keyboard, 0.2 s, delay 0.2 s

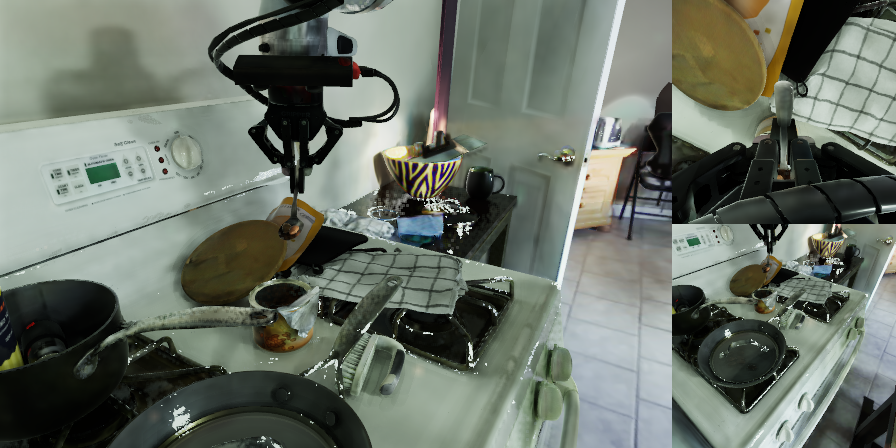R -54 185 636, -1 100 3, 100 1 -3, 9. Camera 373, 0 36 93, 100 0 0

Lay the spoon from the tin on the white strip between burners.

> x8
